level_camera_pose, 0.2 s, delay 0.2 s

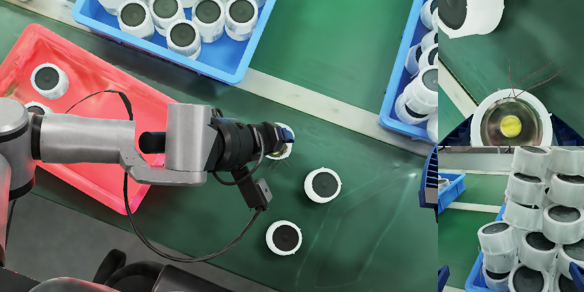R 390 810 114, 7 29 95, 99 5 -9, 102. L 107 994 166, 56 82 14, -79 58 -23, 62. Camera 1047, 0 99 16, 100 0 0
R598703279507529595599505491102 L527749291556582514421558477062

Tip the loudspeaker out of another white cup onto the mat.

L527749292555583513429537560046
